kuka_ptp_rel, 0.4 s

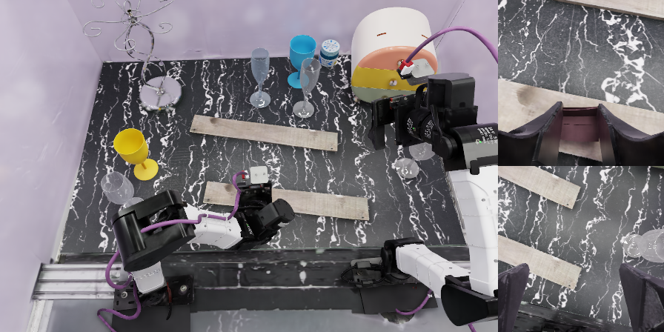R joints 3 58 81 -64 -6 -4, 243 -277 306, 74 12 -66, 16 -99 0, 91. L joints -71 101 40 14 -64 -42, 246 30 51, 95 2 -32, 1 -100 -2, 36. Camera -174 47 962, 47 -1 -88, -8 -100 -3

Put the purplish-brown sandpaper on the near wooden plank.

R: PTP_REL {A1 0.57, A2 0.49, A3 -0.45, A4 1.25, A5 0.18, A6 0.15}
R: GRIP(91.0)
L: PTP_REL {A1 -0.24, A2 0.78, A3 -0.03, A4 0.51, A5 -0.16, A6 -0.39}
L: GRIP(0.0)
